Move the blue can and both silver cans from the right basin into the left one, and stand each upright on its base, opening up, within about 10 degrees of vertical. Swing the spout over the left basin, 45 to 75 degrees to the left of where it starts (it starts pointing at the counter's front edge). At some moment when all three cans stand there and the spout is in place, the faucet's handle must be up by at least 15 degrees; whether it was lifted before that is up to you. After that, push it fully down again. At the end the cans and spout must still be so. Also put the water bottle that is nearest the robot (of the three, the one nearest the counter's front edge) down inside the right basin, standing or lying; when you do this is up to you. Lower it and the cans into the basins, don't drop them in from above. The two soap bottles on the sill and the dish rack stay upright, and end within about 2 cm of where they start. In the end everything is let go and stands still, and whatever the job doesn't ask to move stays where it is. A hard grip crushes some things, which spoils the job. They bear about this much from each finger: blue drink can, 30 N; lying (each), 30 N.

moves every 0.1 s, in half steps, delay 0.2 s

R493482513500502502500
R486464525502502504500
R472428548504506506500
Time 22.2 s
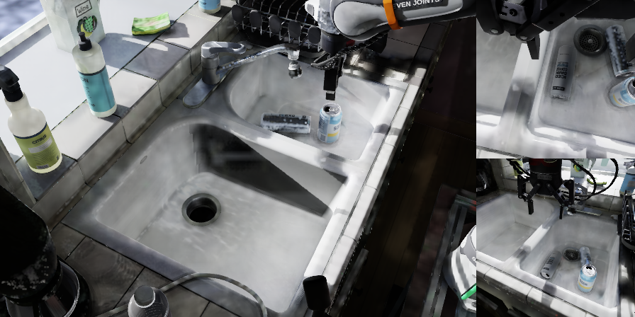C549 R558679461508600496468499405087e638583384

R461402567505508508500
R450390580503510508500
R442392587501510508500
R436424581498510506500
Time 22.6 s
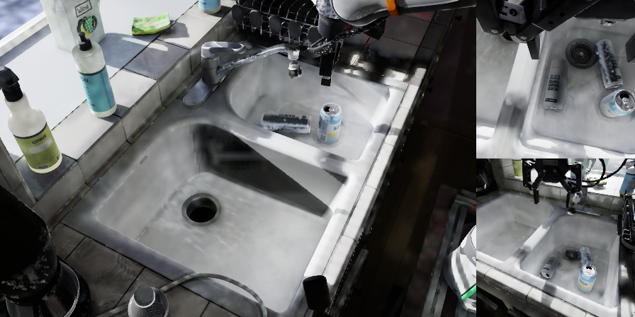C549 R554670467504600500466502406087e637583385

R432456575496508504500
R425508568494504500500
R419544562494502498500
R420570552494502496500
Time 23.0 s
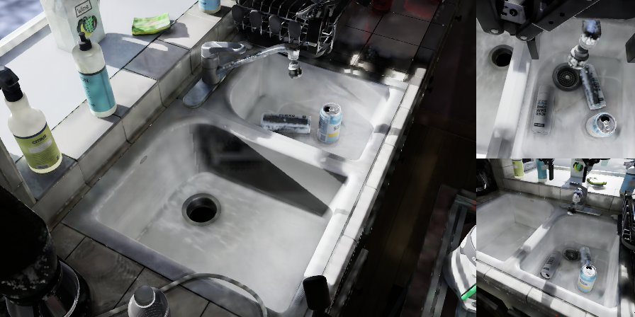C549 R546658478499600503462502408087e630585390

R423582548
R435572539
R446556530
R463530519
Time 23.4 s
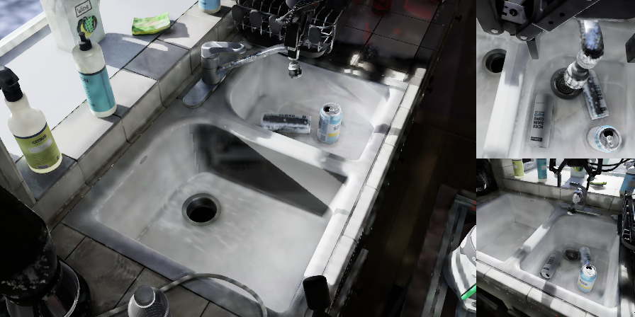C549 R537668485501600501461501408087e619588397

R475508512
R482496505
R486490503
R488492503
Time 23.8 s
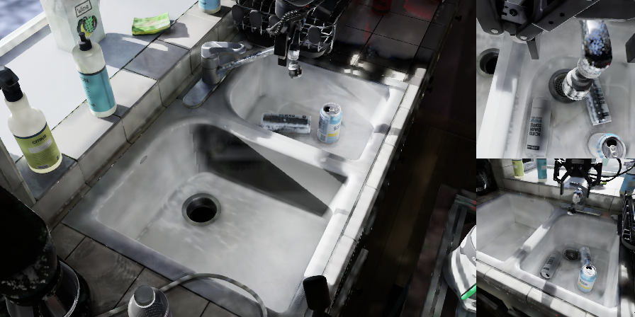C549 R533674487503600500461501408087e613591401

R488494501
R490498501
R494500500
R496502502
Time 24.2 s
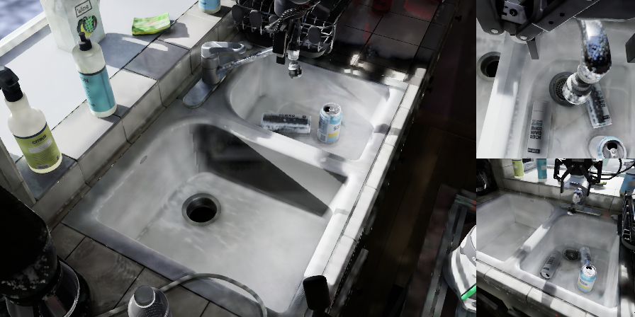C549 R532673487501600500460501408087e613591401

R498502502
hold
hold
hold
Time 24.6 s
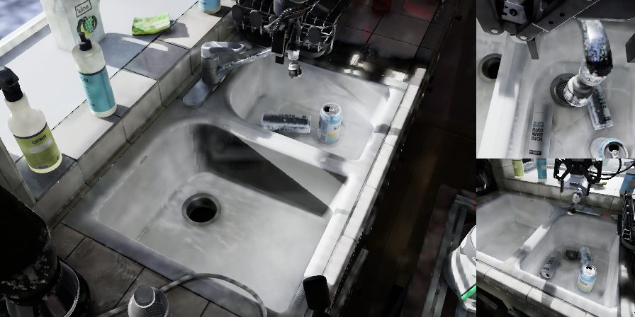C549 R531673487501600500460500408087e613591401

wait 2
R493500486500504502500
R486500473500508502500
R477502456500514500500
R471502440500520500500
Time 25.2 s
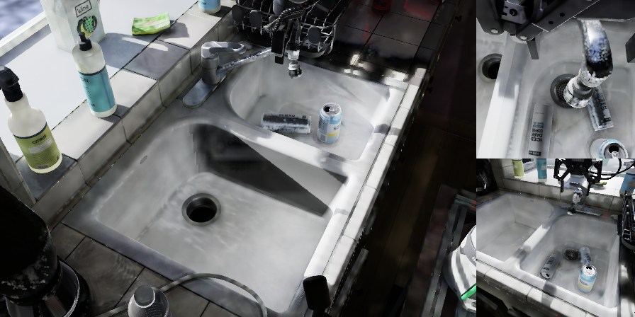C549 R530673487500600500461500408087e613591401

R454500419500528500500
R442500402500534498500
R426500391500538498500
R415500390502540498500
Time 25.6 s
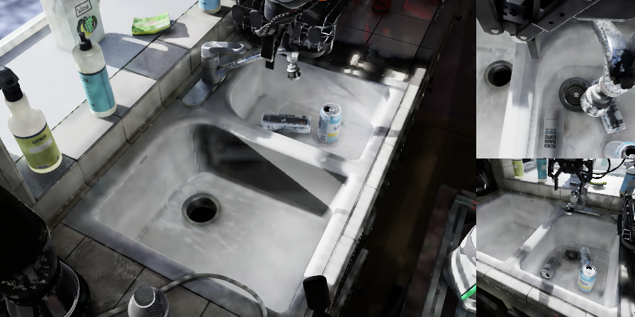C549 R524673481499600500454499411087e612591400

R406500401502542498500
R397500416502544498500
R387502438502544496500
R378504451502544496500
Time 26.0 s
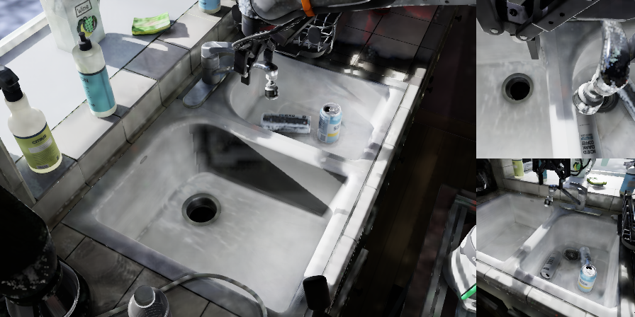C549 R510673465498600499439498420087e609592397

R387504466500540494500
R400504478500536494500
R425502488499528492500
R445500494499522492500
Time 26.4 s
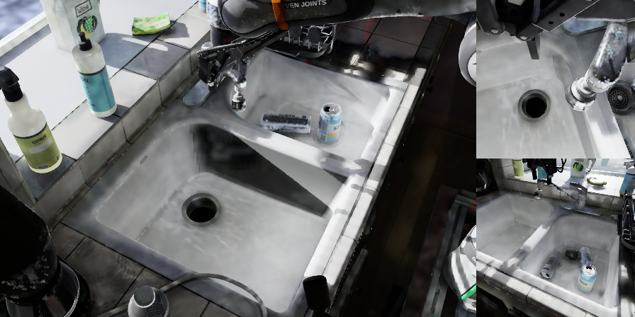C549 R493673458497600500426498433087e600596398

R469496494500516494500
R485494493500512494500
R497494492500510494500
R503494490500508494500
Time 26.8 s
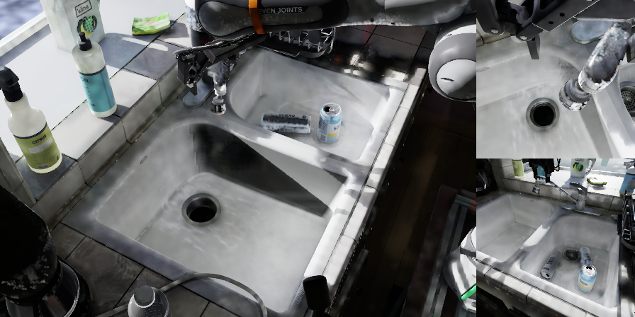C549 R484674458497600500421498439087e592602400

R505494490500506494500
R505494490500506494500
R505496490500506494500
R506500494
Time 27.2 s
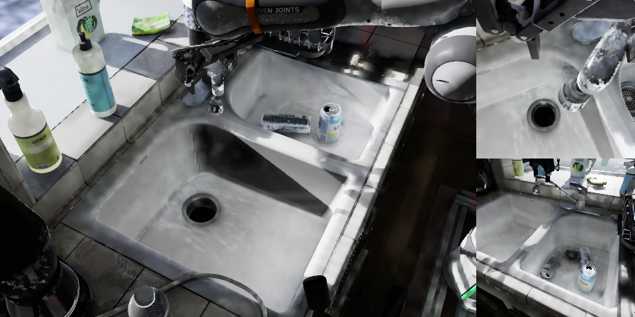C549 R484673458498600500420499440087e591603401

R504502500
R504502504
R504502506
R502500504
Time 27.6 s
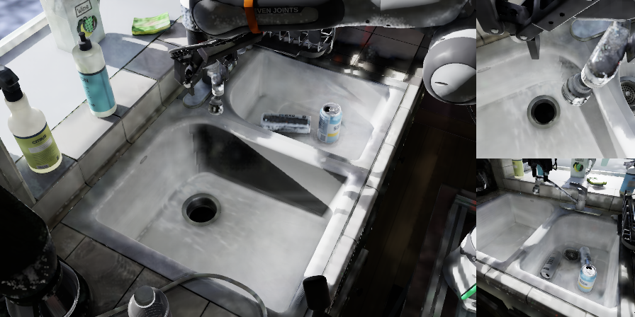C549 R484673456500600500419500442087e590603400

hold
hold
hold
R502480500
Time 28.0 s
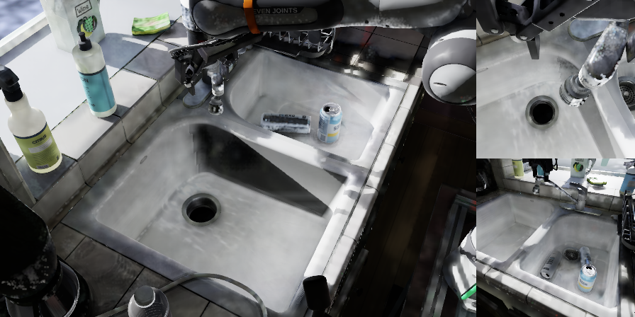C549 R484673456500600500418500442087e590604400

R504460502
R508434505
R513416509502500504500
R527412514502502506500
R540416519502504506500
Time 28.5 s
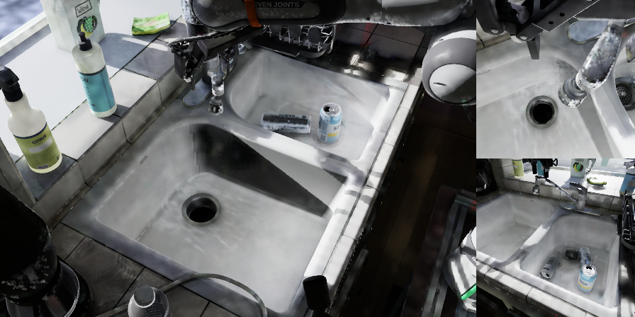C549 R485668457500600500418500442087e590603400

R569432531500506506500
R591448541498508506500
R625486559496512506500
R652518569494514504500
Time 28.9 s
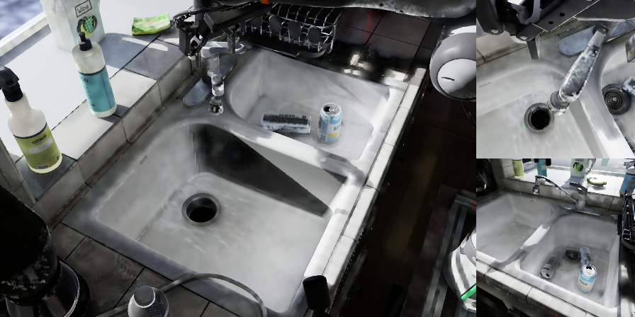C549 R489656460498600502417499445087e594601400

R666554574494516504500
R666578572494516504500
R661600562494514504500
R657610554494514504500
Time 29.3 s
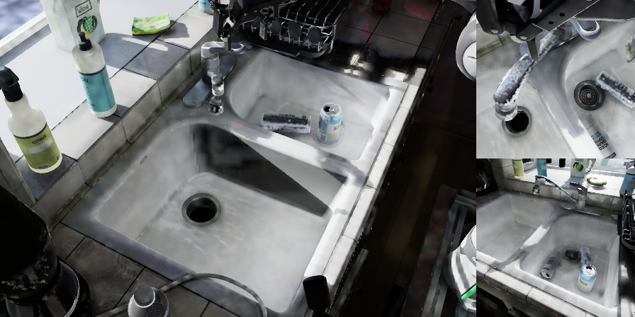C549 R509657474499600501411500454087e604595400

R650618551496514504500
R646620547496514506500
R640622544498512506500
R638624542500512506500
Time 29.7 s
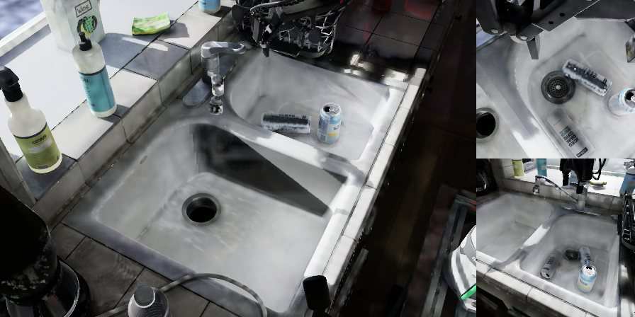C549 R532672486502600498406501465087e612591401

R629630538503512508500
R625634537503512508500
R613638532505510508500
R601640530505508508500
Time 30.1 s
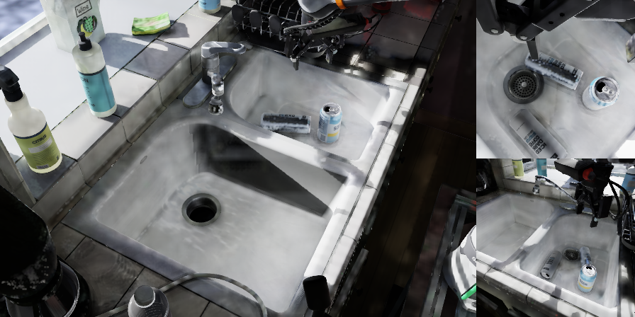C549 R553691496503600498403502474087e616591403

R574634522504504506500
R551626516504502506500
R527600508504498506500
R510580503504496506500
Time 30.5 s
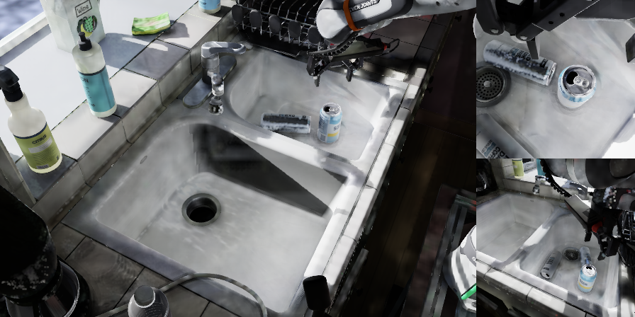C549 R568710502503600498402502481087e616592407

R502548500503496508500
R498524498503496508500
R498508498503494508500
R498502498503494508500
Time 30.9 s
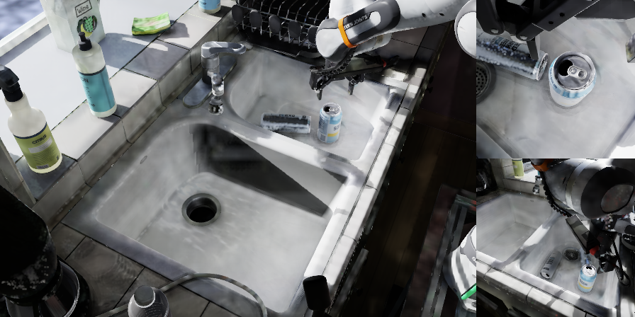C549 R571722503503600499402503482087e612595411

R498502498503494508500
R498502498503496508500
R500502494502496506500
R499502492
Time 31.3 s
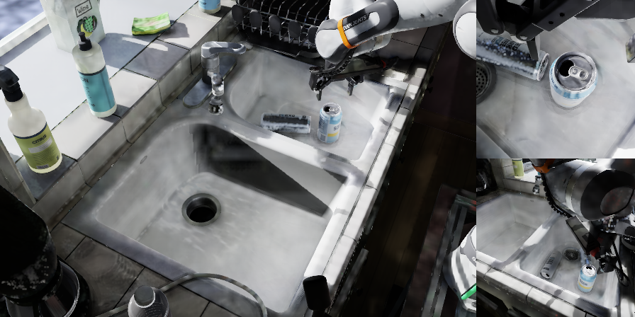C549 R571722503502600499402502481087e611596411

R499498490
R499494490
R499494492
R500494496
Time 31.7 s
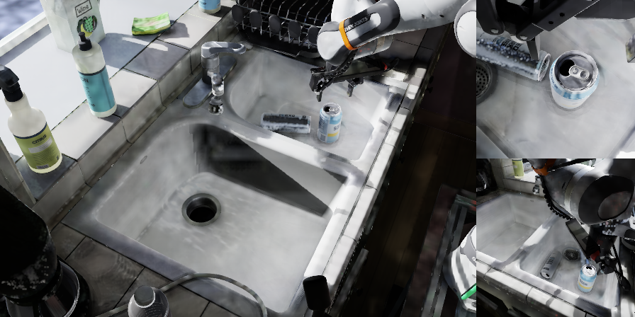C549 R571724503501600500402501480087e612595411

hold
hold
hold
hold
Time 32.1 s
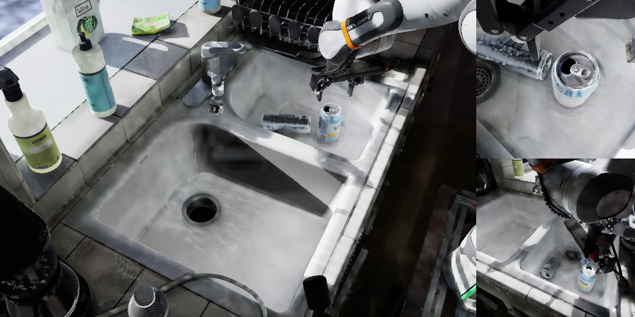C549 R571722502500600500402500480087e613595410

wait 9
R500520502
R502536502
R502560502
R500576502
R498578502
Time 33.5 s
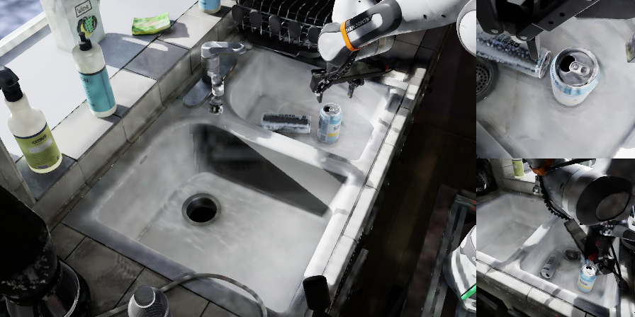C549 R571725502501600500402501480087e612596411

R498572502
R496556504
R496544504
R494526504
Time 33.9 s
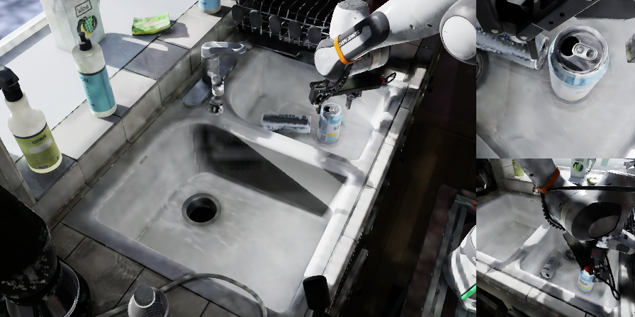C549 R572734502501600500402501480087e608599415

R494512504
R492502505
R492498507
R492498507
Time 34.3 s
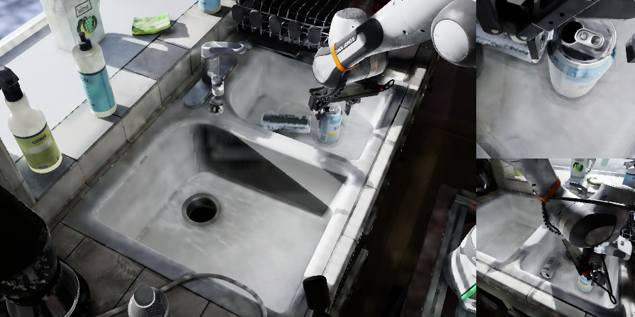C549 R572740502502600499402502480087e606601417

R492498507
R494498504
R496498504
hold
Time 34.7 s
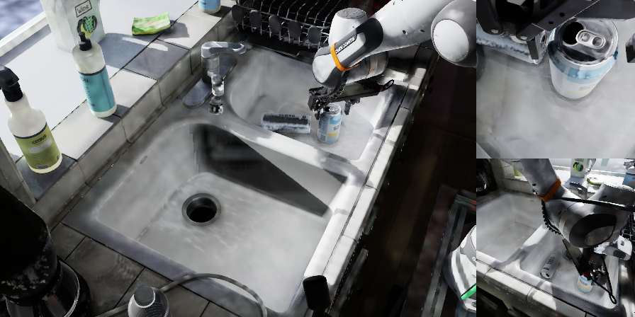C549 R571740502501600500402501480087e606601417

hold
hold
hold
hold
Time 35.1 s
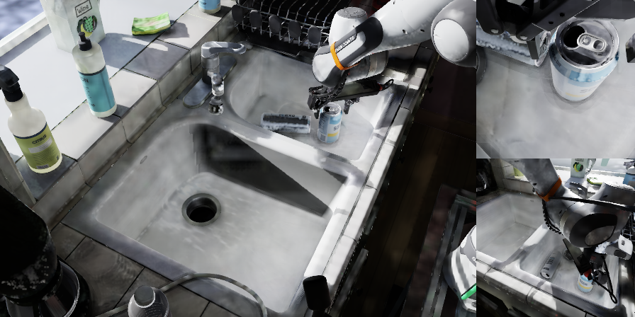C549 R571740502500600500402500480087e606601417

R500502500500500500474
R500502500500500500474
R500502500500500500478
R500502500500500500488
hold
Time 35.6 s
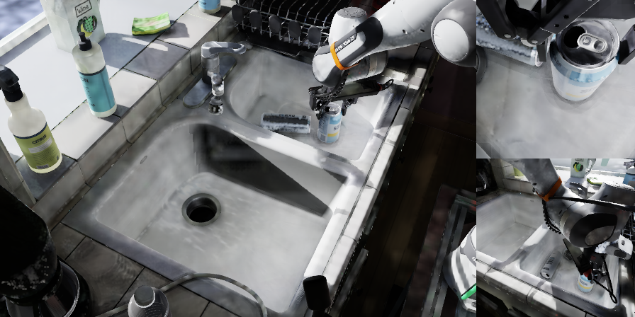C549 R571740502500600500402500480068e606601417

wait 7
R500484498
R500466498
R500444498
R502422498
R506418494
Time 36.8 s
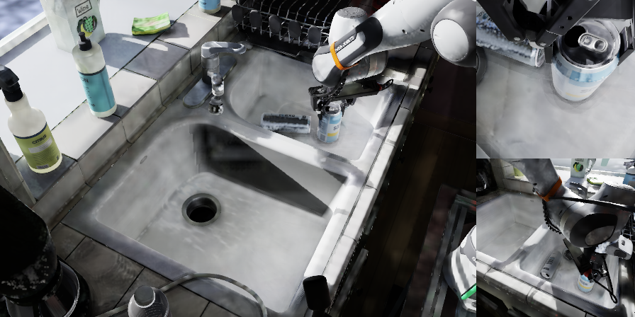C549 R571740503500600500402500480061e606601417

R509420489
R515440487498500494500
R517458487498500494500
R517472487497502492500
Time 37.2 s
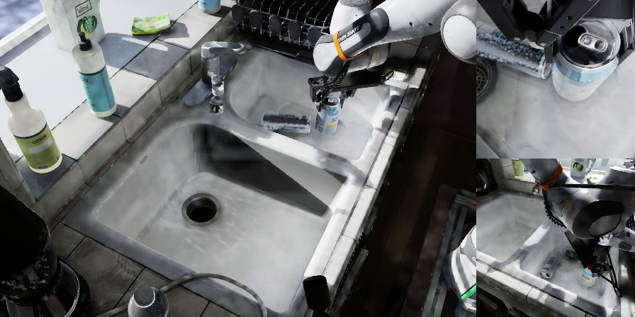C549 R569732504497600501402497479061e609599415

R517480485497502492500
R517480485497502492500
R517480487497502492500
R513480487498502494500
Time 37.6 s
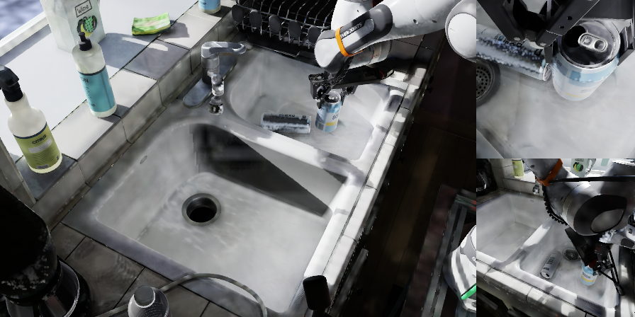C549 R569730504497600501402497479061e610598414

R507484489
R503490492
R502498496
R502502496
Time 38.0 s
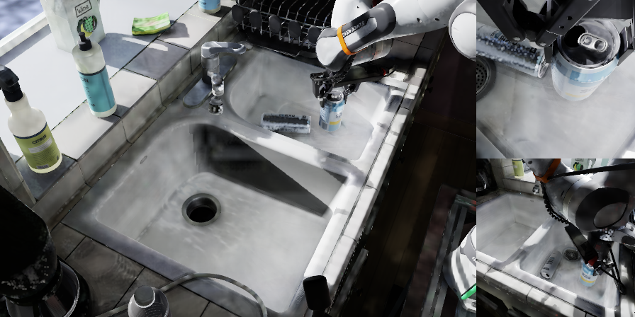C549 R571727503500600500402500479061e611597413

R502504498
R500504500
hold
hold
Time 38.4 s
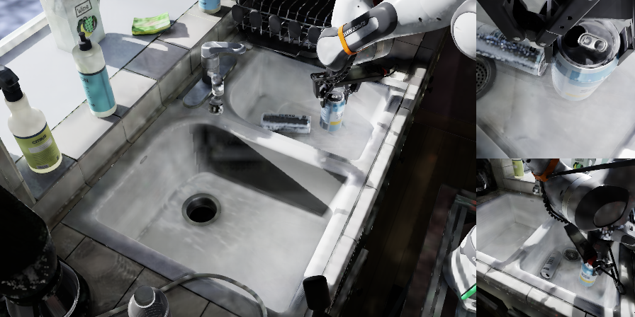C549 R571727502500600499402500480061e611596412

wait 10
R496478500
R494456496
R480418477502506502500
R471386460500510504500
R454360427498516504500
R445350404496518504500
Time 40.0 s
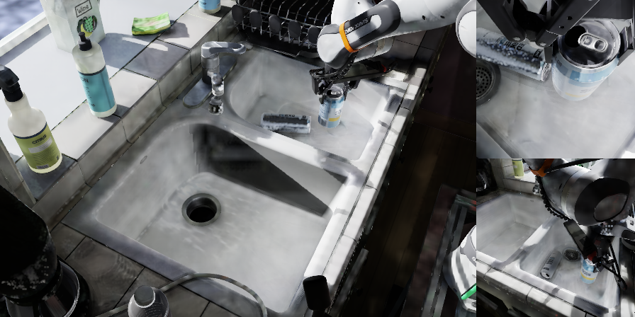C549 R569722502499600502402500481061e613594410

R433354385494520504500
R426364375492522505500
R420380370492522505500
R416392368492522503500
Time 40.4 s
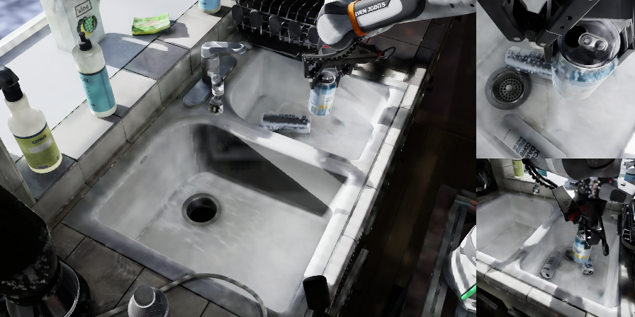C549 R558701492496600502401496489061e621588400

R409410364494522500500
R405422363494522500500
R401440361494524498500
R397454361494524498500
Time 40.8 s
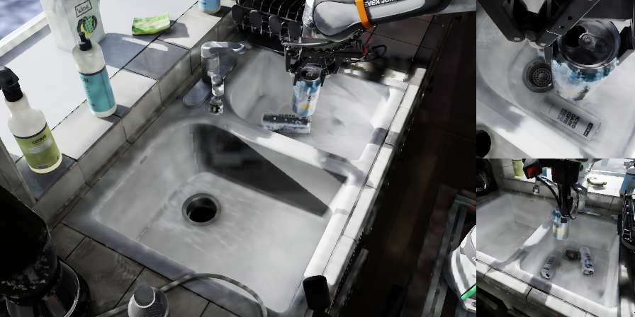C549 R542685473492600501400492499061e628585391

R393480362494526496500
R391502364494526496500
R392532368494526494500
R388558376492528495500
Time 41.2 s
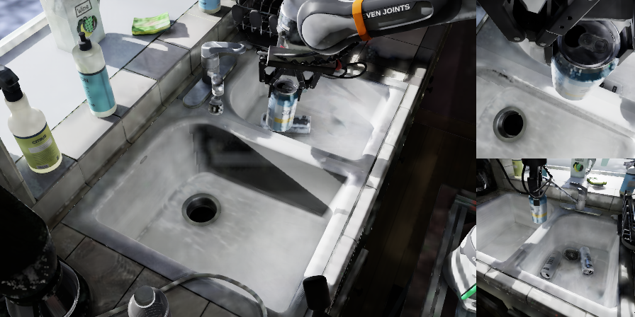C549 R526678452490600500401490511061e629584387

R385588390494528494500
R382610399494528496500
R387632410494528496500
R391644416494528494500
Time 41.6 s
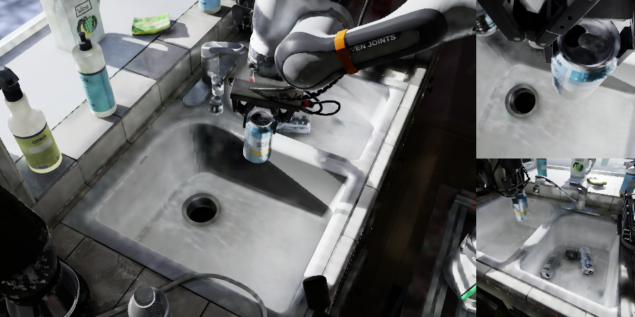C549 R511685432492600499403492523061e622586387

R398654424494528494500
R402660429496526494500
R407664435498526494500
R413668438500524494500
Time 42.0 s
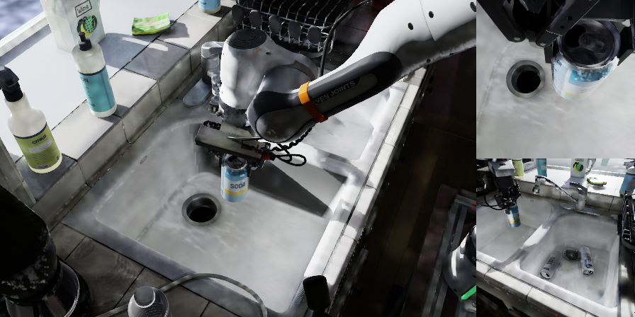C549 R498705418494600499407495535061e606591388

R422662448502520496500
R431658457504518496500
R446636472504514496500
R457618483504510496500
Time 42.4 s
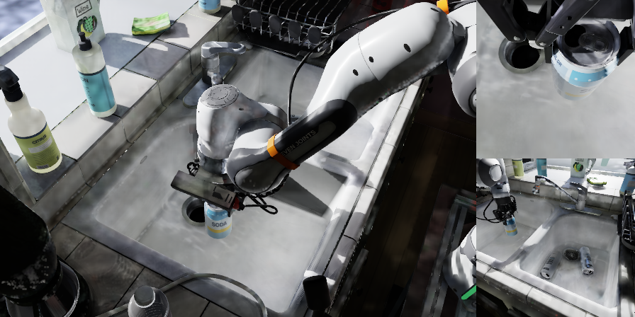C549 R488729408496600499411497545061e590601388

R468590496504508498500
R474570504504506500500
R483554507
R486548507
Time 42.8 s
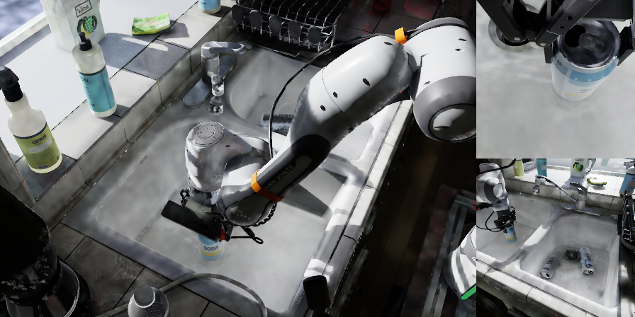C549 R483745403497600500413497549061e579610388

R490534507
R490524507
R492516507
R492512507
